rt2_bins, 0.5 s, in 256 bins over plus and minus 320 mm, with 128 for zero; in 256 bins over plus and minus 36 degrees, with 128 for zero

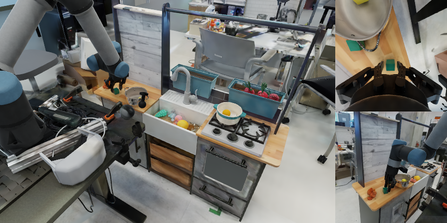R 592 136 38, 6 17 -98, -93 36 1, 43. Camera -203 -747 758, 66 43 -62, 54 -84 0

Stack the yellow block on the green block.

0 128 122 141 117 132 128 125
